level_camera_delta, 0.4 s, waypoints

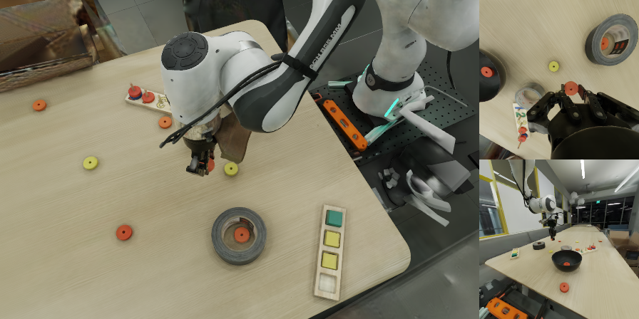R -80 689 345, 1 100 -3, -28 -2 -96, 36. Camera 795, 0 89 46, 100 0 0

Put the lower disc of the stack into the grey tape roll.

R576518356503503501464
